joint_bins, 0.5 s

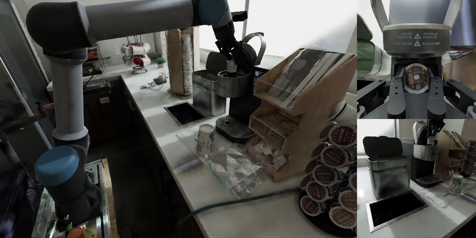R joints -187 -73 71 -112 -86 -8, 721 66 353, 42 2 -91, 4 -100 0, 33. Camera 203 -540 520, 33 80 -50, 91 -42 -8

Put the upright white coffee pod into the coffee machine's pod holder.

128 128 139 117 128 128 0
